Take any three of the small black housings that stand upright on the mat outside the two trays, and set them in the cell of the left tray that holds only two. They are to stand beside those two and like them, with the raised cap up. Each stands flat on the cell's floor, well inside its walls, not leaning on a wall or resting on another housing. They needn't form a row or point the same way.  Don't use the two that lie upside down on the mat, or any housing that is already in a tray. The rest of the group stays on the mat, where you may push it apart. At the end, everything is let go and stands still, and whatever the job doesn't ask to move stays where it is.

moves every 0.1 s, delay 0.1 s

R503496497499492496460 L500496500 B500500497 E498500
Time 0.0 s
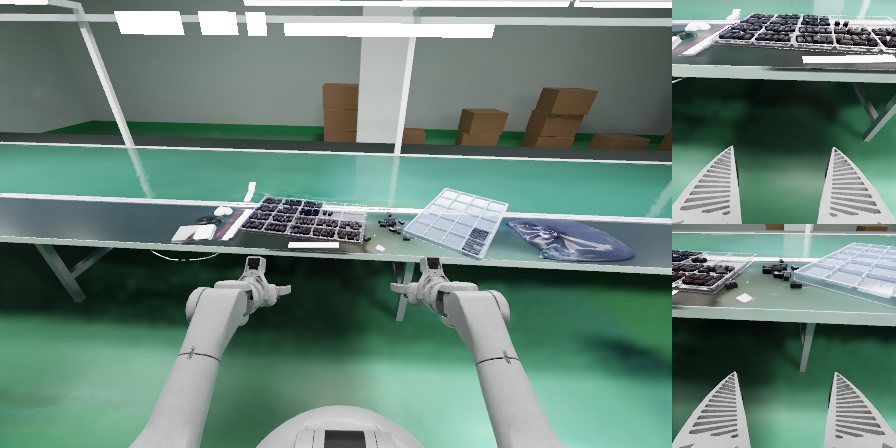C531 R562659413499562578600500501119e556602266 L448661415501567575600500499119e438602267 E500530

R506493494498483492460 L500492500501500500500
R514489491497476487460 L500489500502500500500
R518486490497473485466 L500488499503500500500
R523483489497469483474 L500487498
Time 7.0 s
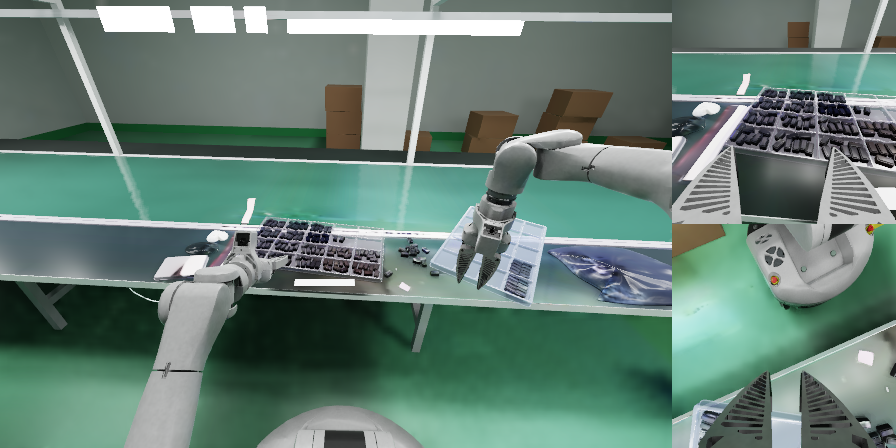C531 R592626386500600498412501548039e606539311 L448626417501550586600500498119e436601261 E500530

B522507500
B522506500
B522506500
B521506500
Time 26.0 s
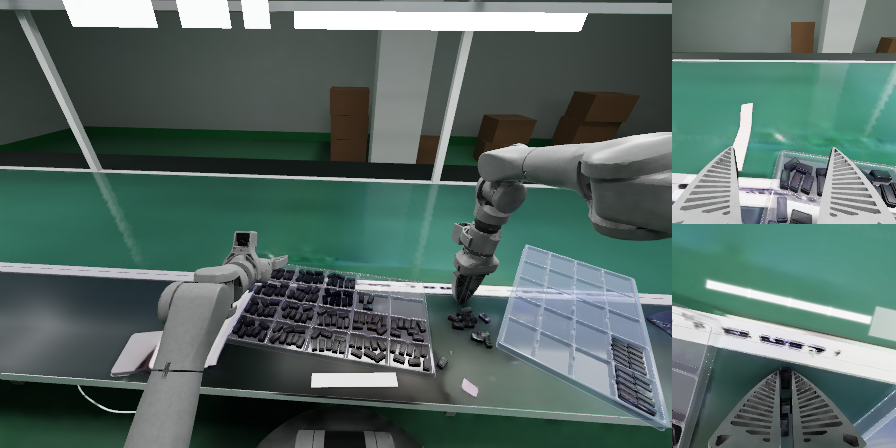C531 R588647387498600501599501515012e589538318 L447627413501550586600500499119e435602258 E500530

hold
R500493500
R500487500
R488476497500492500500
R476468496499485500500
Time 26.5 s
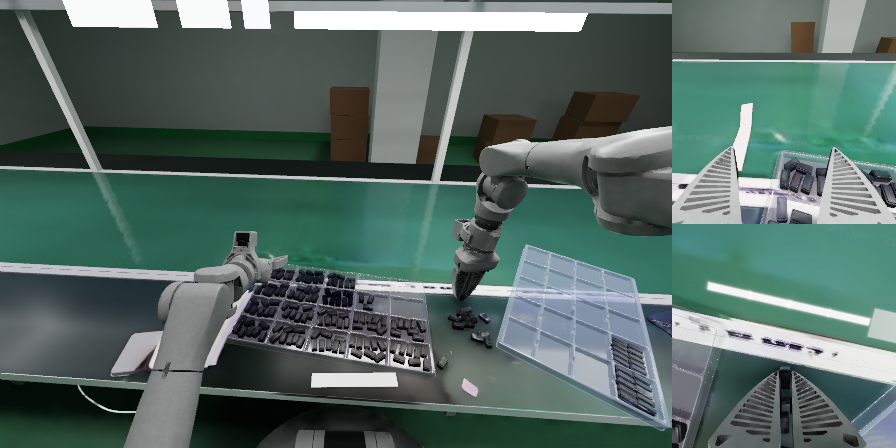C531 R587642387499600502598501519012e590534318 L447627413501550586600500499119e435602258 E500530

R456476496499473500500
R443489494500463499500e494470505
R433498495500459501500e489474506
R435497499501459501500
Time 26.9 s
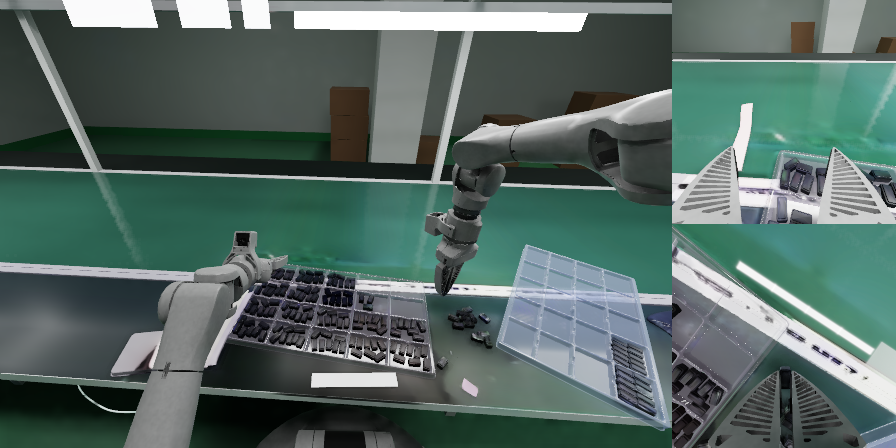C531 R567637385498600500580501560012e589525319 L447627413501550586600500499119e435602258 E500530

R436500497500459500500
R436502495500459500500
R439502495500464500500
R444502495500470500500
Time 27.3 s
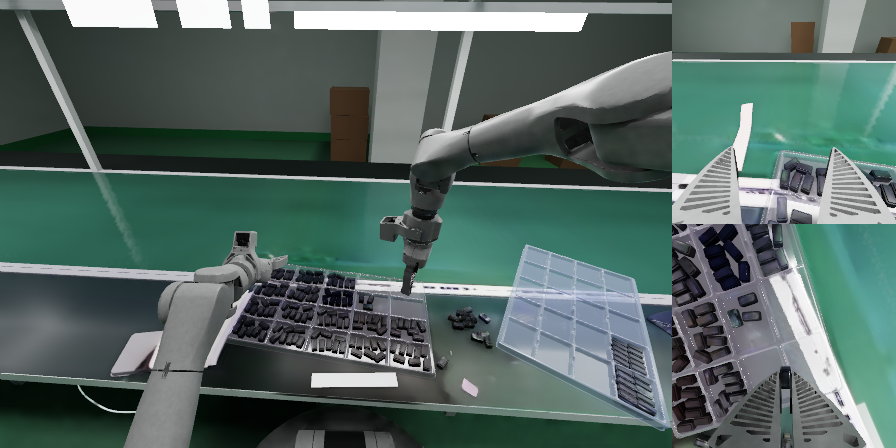C531 R541637384498600500532501595012e580520322 L447627413501550586600500499119e435602258 E500530

R460502496500480500500e481505504
R473502496499488500500e488507502
R488505494499495500500
R496504497
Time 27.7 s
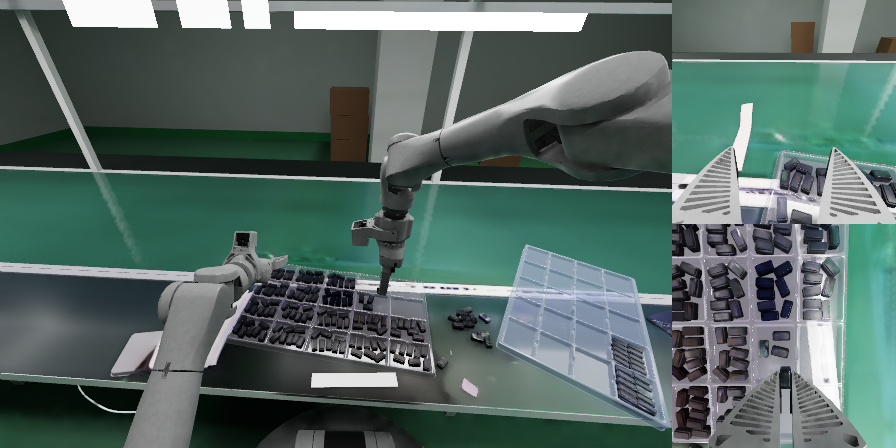C531 R532637384498600499518501598012e575520323 L447627413501550586600500499119e435602258 E500530

R500503498
R501502499
R501502498
R501501499
hold
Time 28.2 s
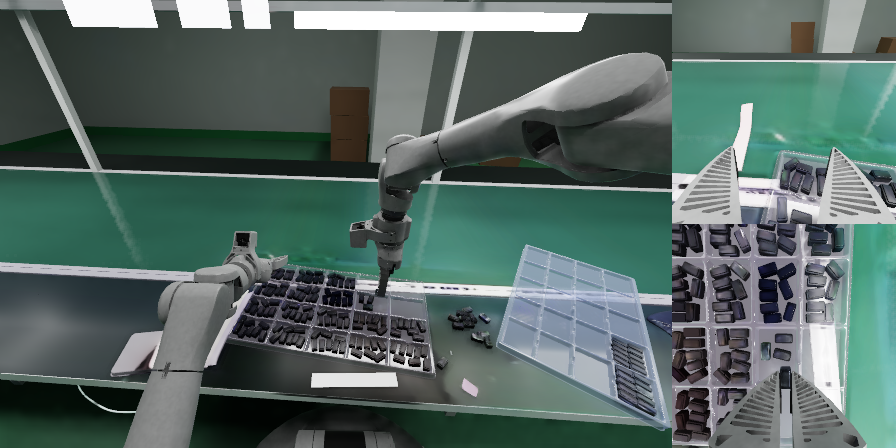C531 R532637383498600499517501598012e575521323 L447627413501550586600500499119e435602258 E500530

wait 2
R502504500
R504508501
R503510501
R502511501
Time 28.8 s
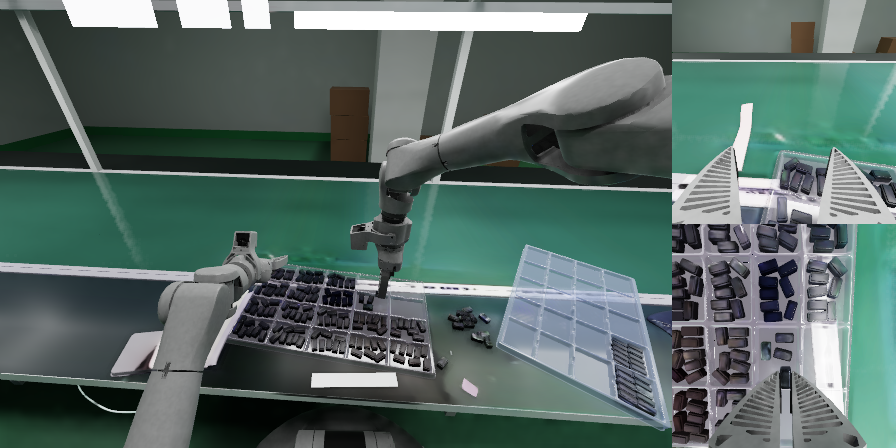C531 R532640383497600499517501598012e575522323 L447627413501550586600500499119e435602258 E500530

R502510500
R502509500
R502508501
R501507501
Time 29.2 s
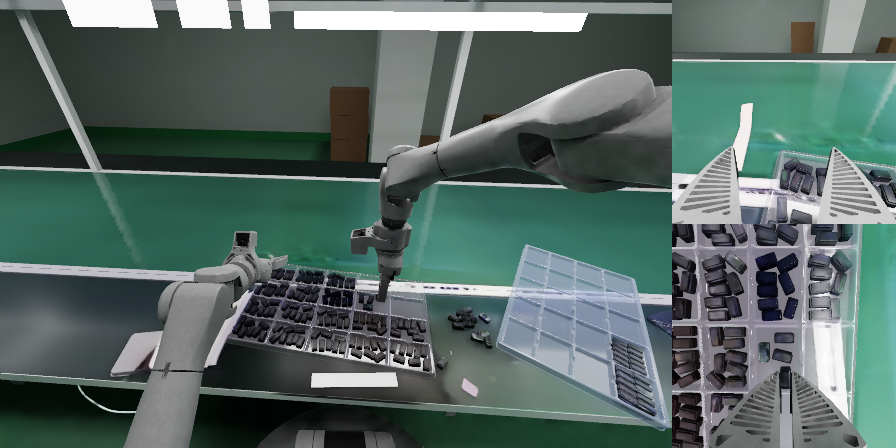C531 R532643383497600499517501598012e575524323 L447627413501550586600500499119e435602258 E500530

R501506501
R501504500
R501503500
hold
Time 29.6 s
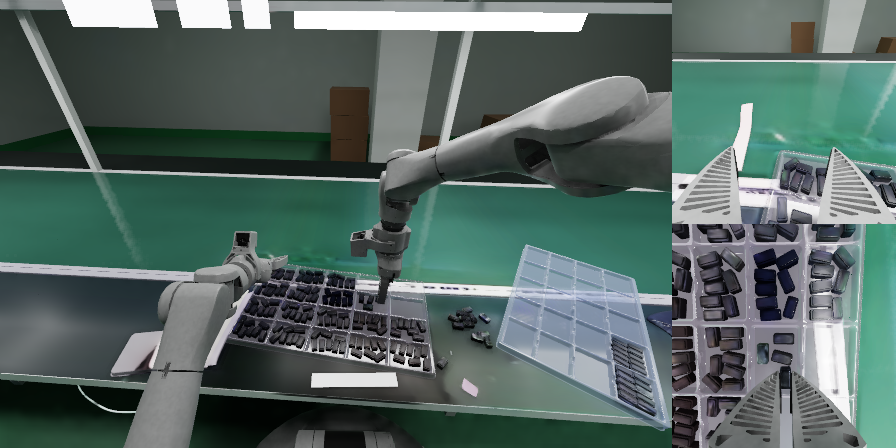C531 R532645383498600500517501598012e574525324 L447627413501550586600500499119e435602258 E500530

hold
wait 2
R501500500499500500506
R500500500499501500506
R500495500500501500505
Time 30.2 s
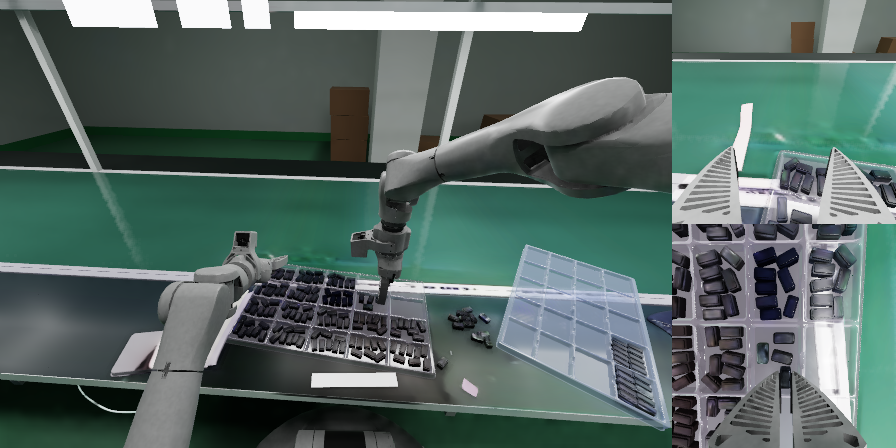C531 R532645383498600499517501598016e575525323 L447627413501550586600500499119e435602258 E500530

R500490499
R504478495500498500500
R507470491500496500500
R522477473500488500506
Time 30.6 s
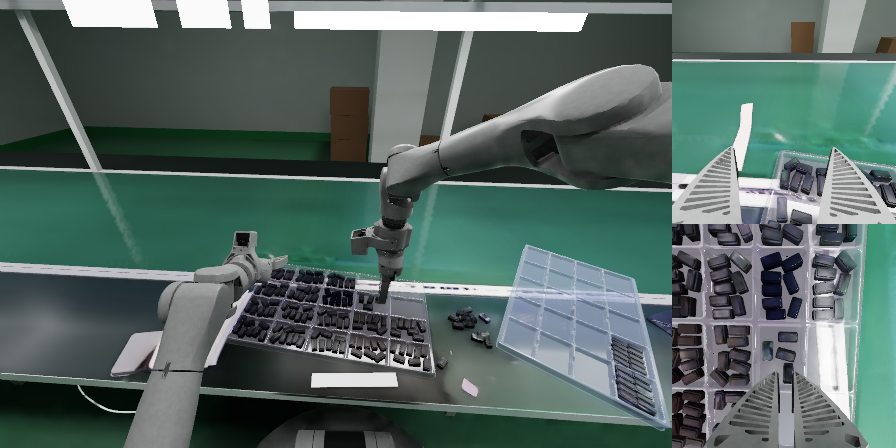C531 R533639381498600499514501599017e580520322 L447627413501550586600500499119e435602258 E500530

R533488457500480499506
R535495449500475500500
R533497449500473501500e554479470
R532499448500473502500e551484467
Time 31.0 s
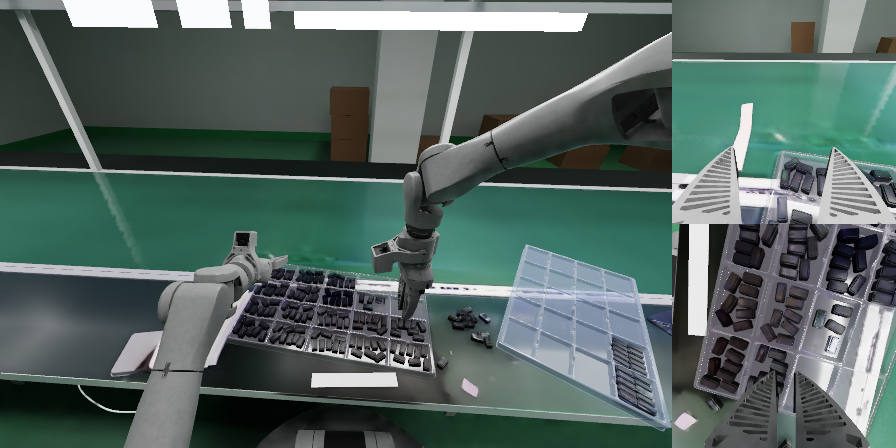C531 R548638362500600499480501598022e596509314 L447627413501550586600500499119e435602258 E500530

R532502446499474502500
R525500457500480502500
R519498466500485502500
R513497478500491501500
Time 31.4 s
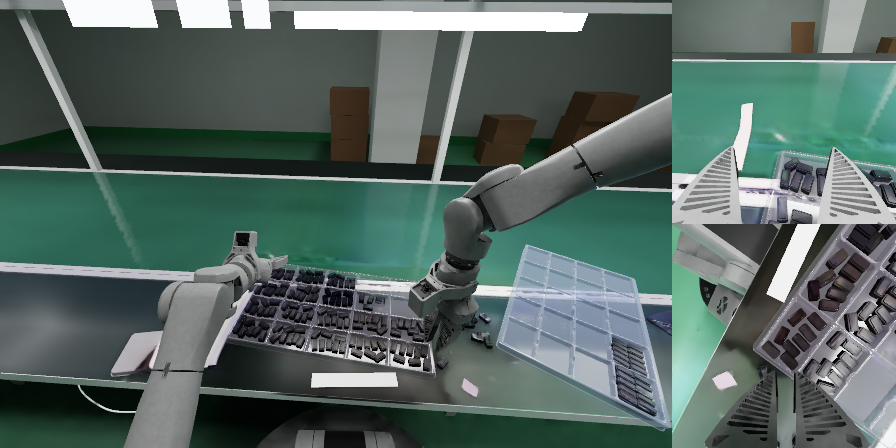C531 R561640341499600497451502587022e611503302 L447627413501550586600500499119e435602258 E500530

R508497487501495500500
R504497496
R502498500e505503496
R503498503e504504497
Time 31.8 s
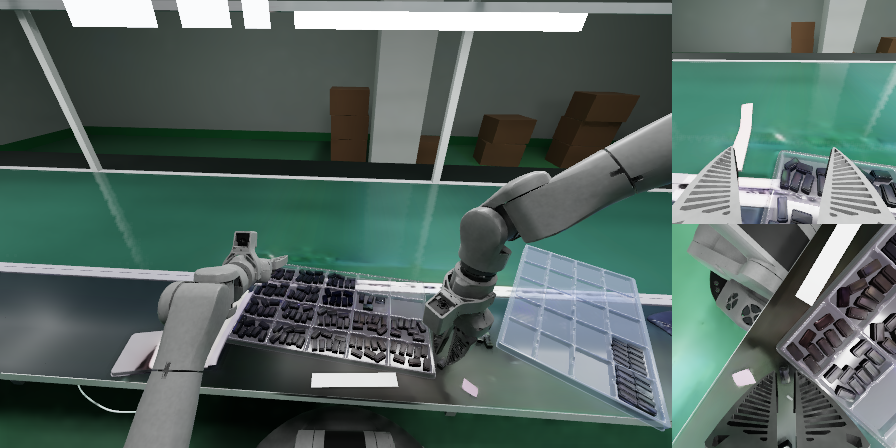C531 R562640339499600498448501585022e614502299 L447627413501550586600500499119e435602258 E500530

R503500501
R503500501
R503500501
R503499501
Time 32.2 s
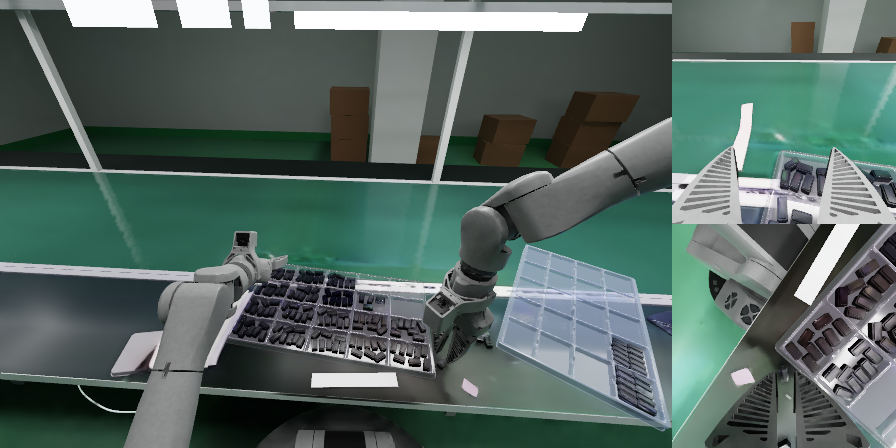C531 R562640338499600498448501585022e614503298 L447627413501550586600500499119e435602258 E500530

R501499501
hold
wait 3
R503505502500497500500
R505511503500493501500
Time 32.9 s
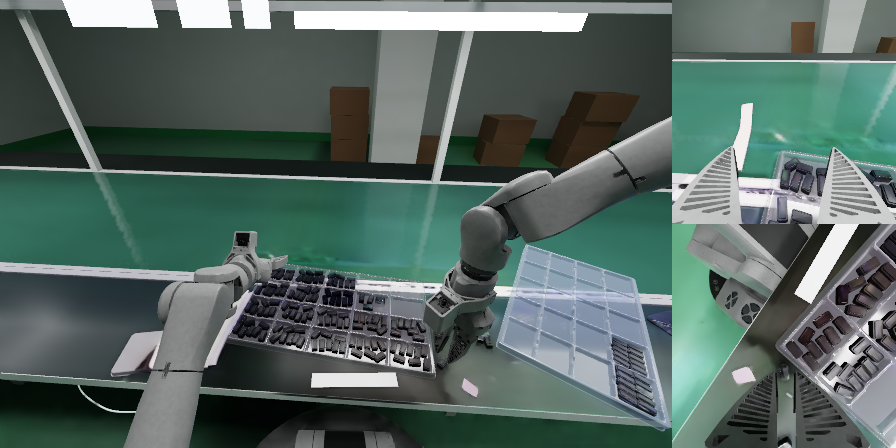C531 R563640340500600499447501585022e614503299 L447627413501550586600500499119e435602258 E500530

R503515498499495501500
R499514496
R498512497
R499510499
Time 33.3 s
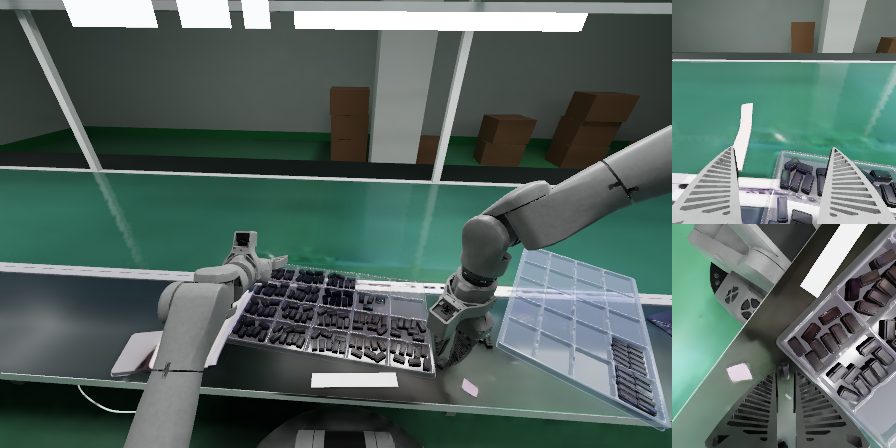C531 R564645339499600498444501583022e614505299 L447627413501550586600500499119e435602258 E500530

R498507499500500500494e501509501
R498504499500500500494e502508500
R499503496499500500489
R499502496499500500493
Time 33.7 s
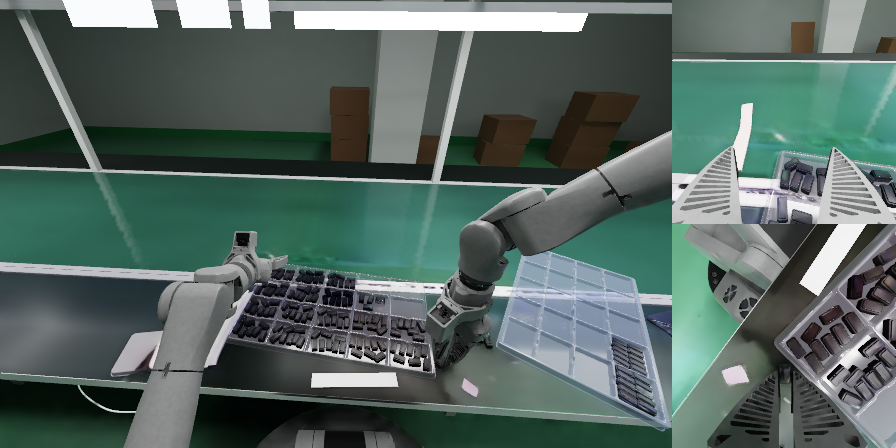C531 R563646340500600498444501583012e614508300 L447627413501550586600500499119e435602258 E500530

R499501498
R499501498
R499501498
R499501498499500500506
R499501498
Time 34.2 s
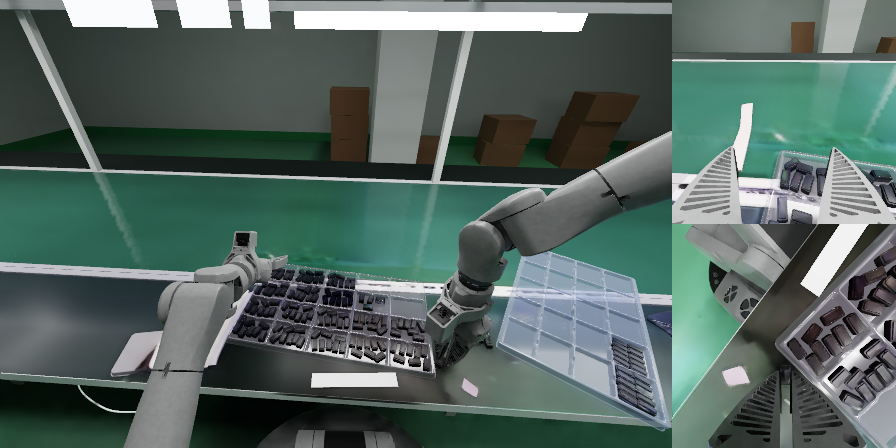C531 R563646340500600498444502583012e614508300 L447627413501550586600500499119e435602258 E500530

R499501498
R499501498
R499501498
R499495498
R499489498
R491476506500505501500
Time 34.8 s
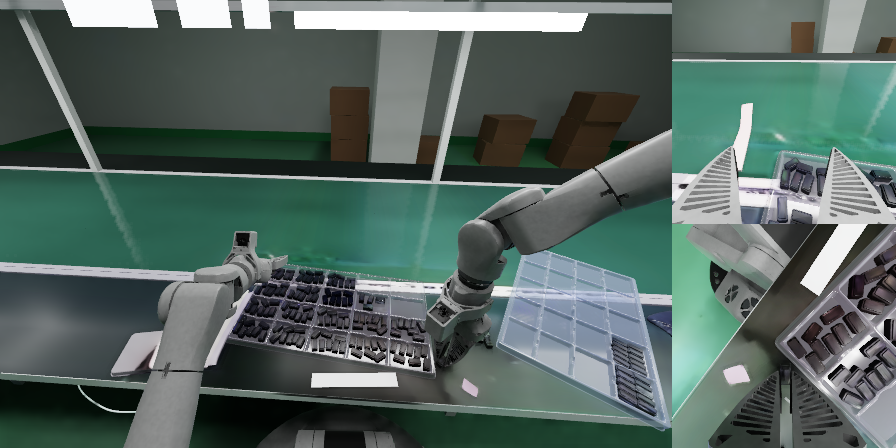C531 R563643340500600498445502583012e613507301 L447627413501550586600500499119e435602258 E500530

R483467513500510501500
R469476535501521500500
R460491549500530500500
R458506551499535499500e453535543
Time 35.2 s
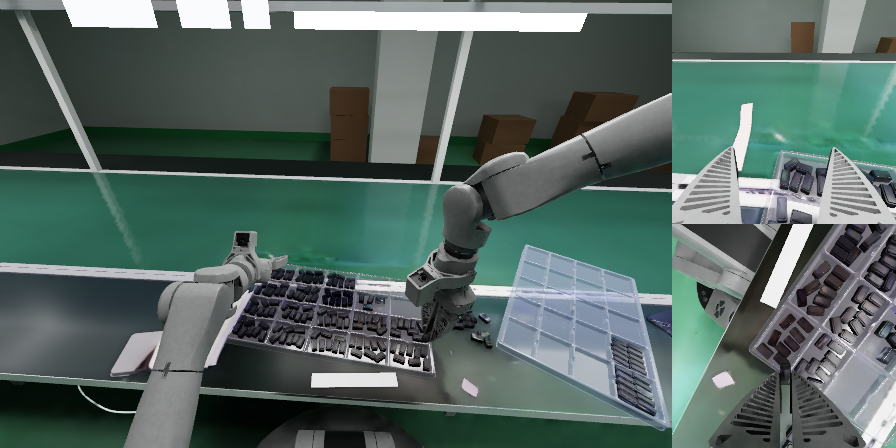C531 R551634353498600499469500595012e606508307 L447627413501550586600500499119e435602258 E500530

R457512549499535499500
R463514540498529499500
R467513535498523499500
R476509524499514499500
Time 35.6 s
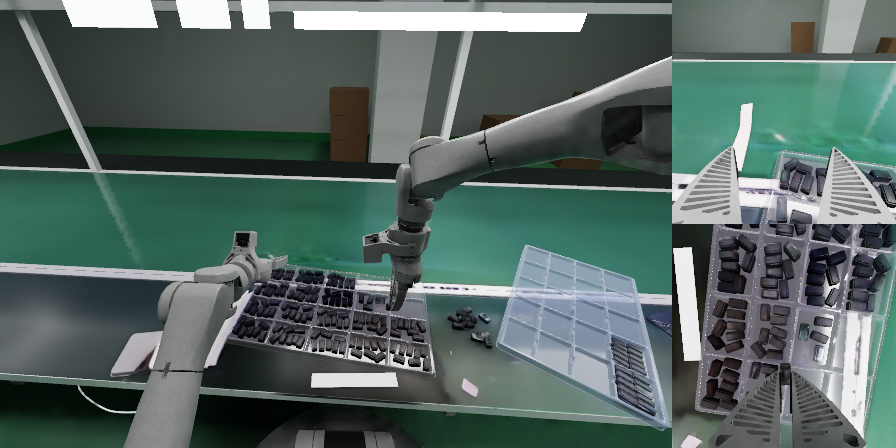C531 R535636373497600500511501599012e588519319 L447627413501550586600500499119e435602258 E500530

R483507514499508499500
R491504505499503500500
R495502500
R498502497
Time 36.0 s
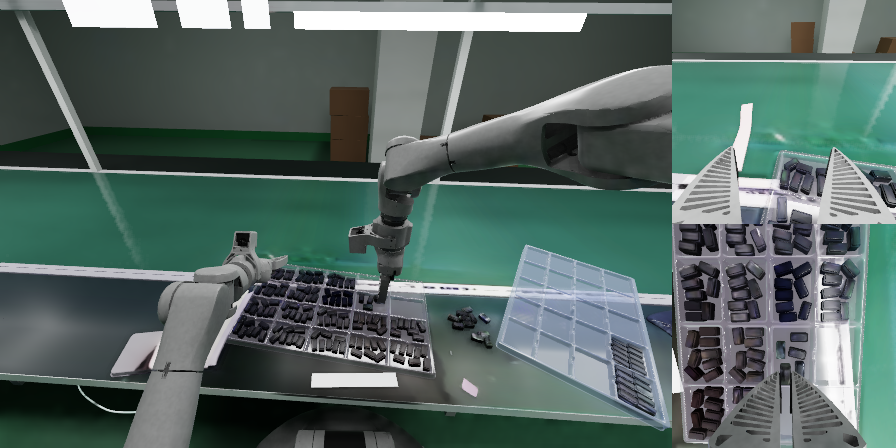C531 R531637377498600499518501598012e579524323 L447627413501550586600500499119e435602258 E500530

R498502498
R498501498
R498501498
R498501498
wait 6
R504504500
R508508500
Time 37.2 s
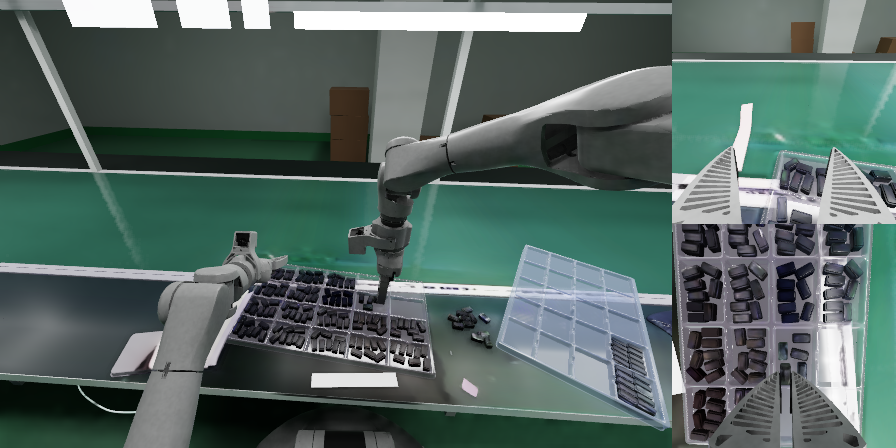C531 R530638377498600499517501599012e580524322 L447627413501550586600500499119e435602258 E500530

R508511500
R505511501
R503510501
R503509502
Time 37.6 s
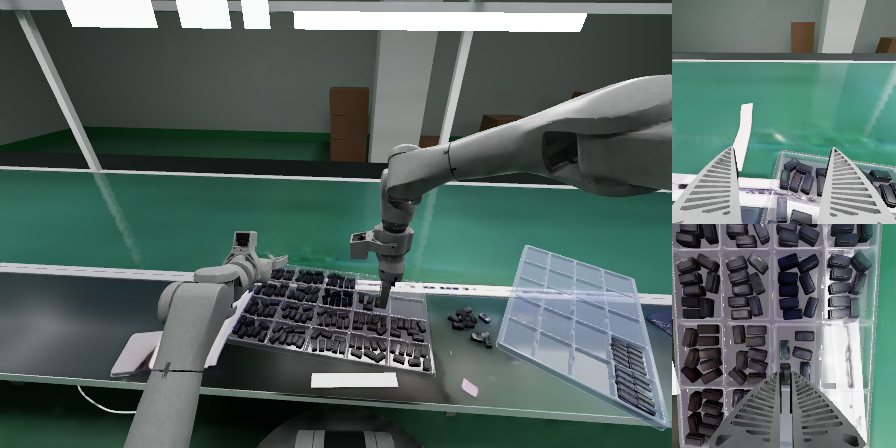C531 R532642376497600498517502598012e580526322 L447627413501550586600500499119e435602258 E500530

R503507503
R503506503
R502505502
R502504502
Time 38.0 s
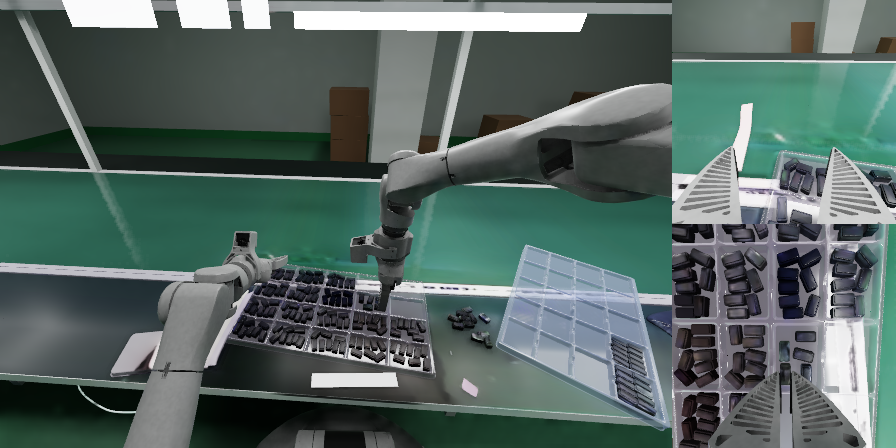C531 R532644376497600498517502598012e580528322 L447627413501550586600500499119e435602258 E500530

R502502502
R503501503
R503500503
R503500503
R503500503
R502500502
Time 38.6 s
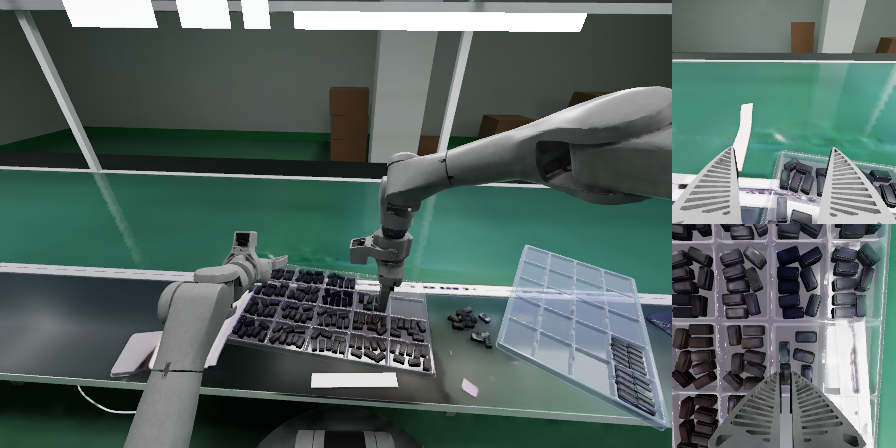C531 R532645376498600499517502598012e580528322 L447627413501550586600500499119e435602258 E500530

hold
hold
R501500500500500500514
R500500500500500500507
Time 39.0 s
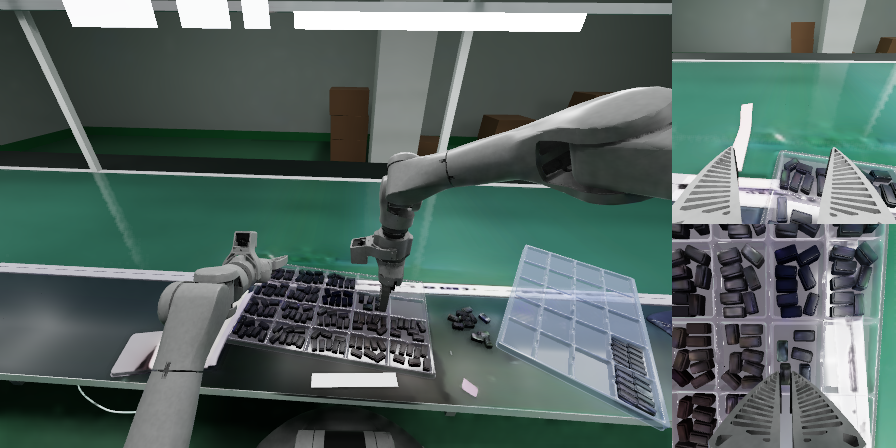C531 R532645377498600499517501598016e580528322 L447627413501550586600500499119e435602258 E500530

R500495500
R500490500
R504475499
R508463499
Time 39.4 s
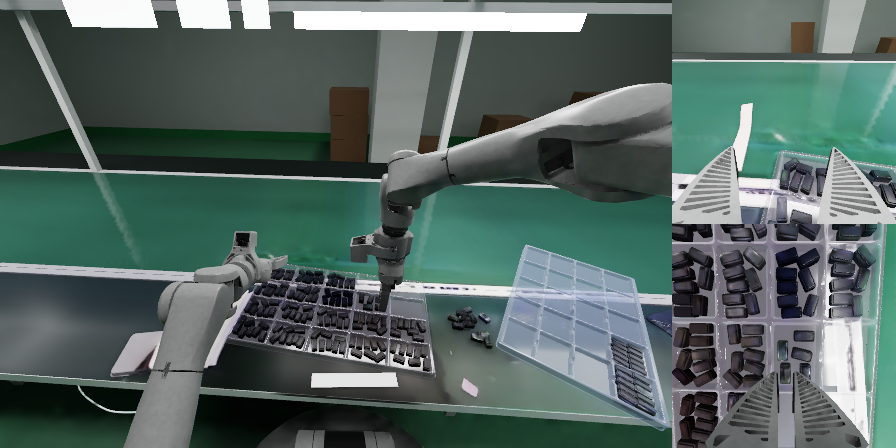C531 R533639376498600499517502599019e583524321 L447627413501550586600500499119e435602258 E500530

R521463498500501500522
R534469496500501499522
R530480496500501500512
R519487499
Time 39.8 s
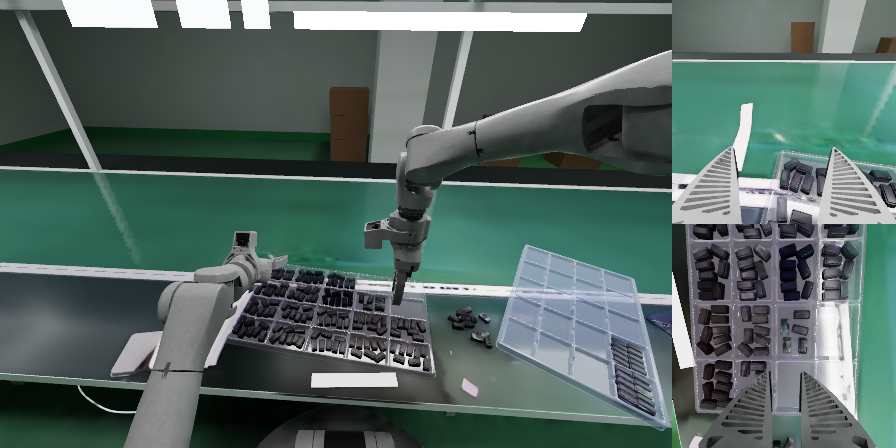C531 R542630374498600498518502598039e588518319 L447627413501550586600500499119e435602258 E500530

R509494500
R503496500
R499497500
R499498500
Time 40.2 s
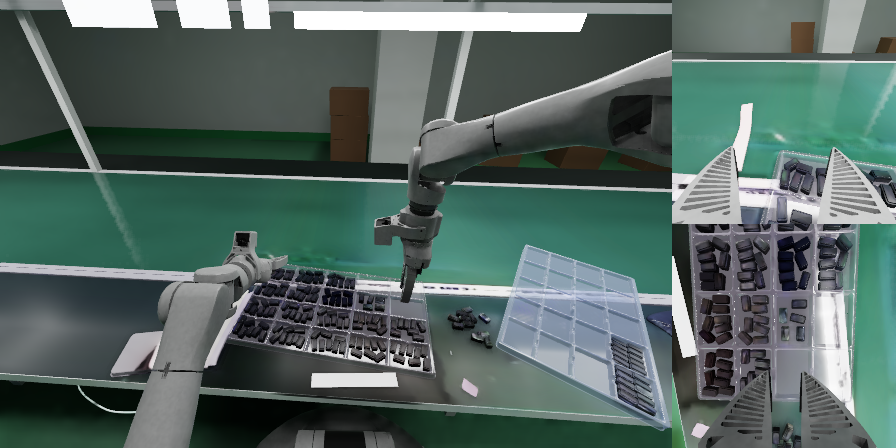C531 R545629374498600499518502598039e592516318 L447627413501550586600500499119e435602258 E500530

hold
hold
hold
hold
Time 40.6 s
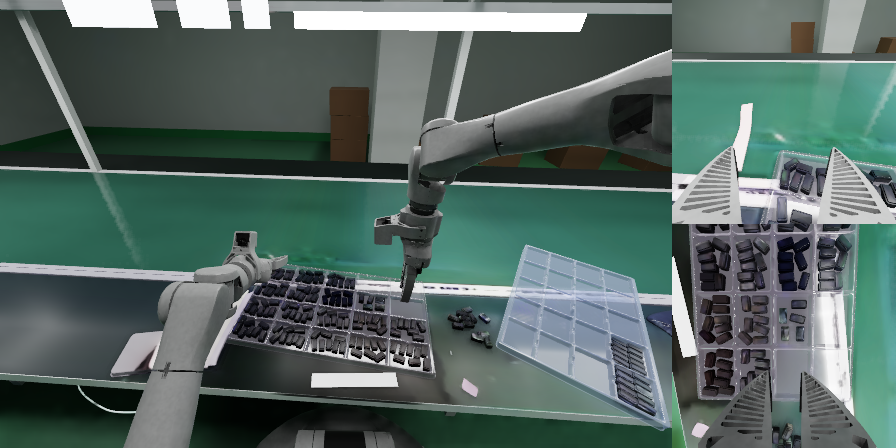C531 R544629374498600499518502598039e592516318 L447627413501550586600500499119e435602258 E500530

hold
hold
hold
hold
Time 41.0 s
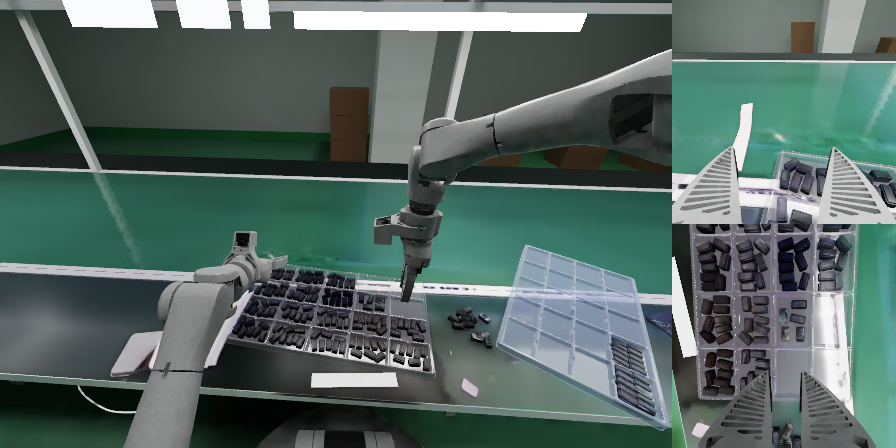C531 R544629374498600499517502598039e592515318 L447627413501550586600500499119e435602258 E500530

hold
hold
hold
hold
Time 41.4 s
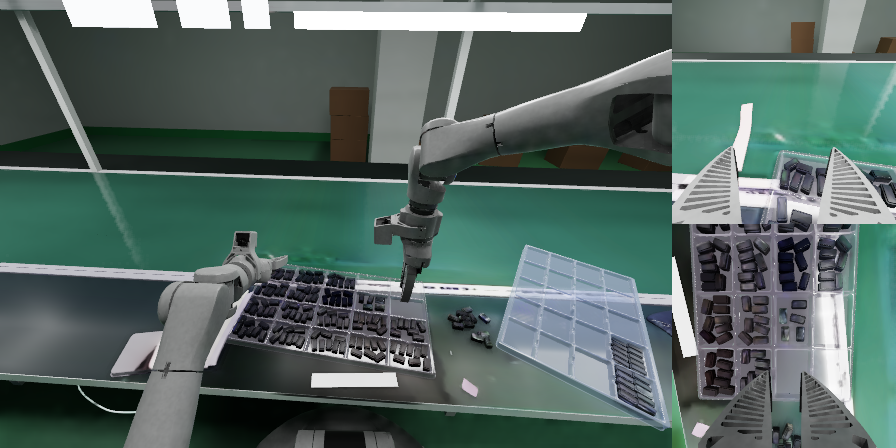C531 R544629374498600499517502598039e592515318 L447627413501550586600500499119e435602258 E500530

done
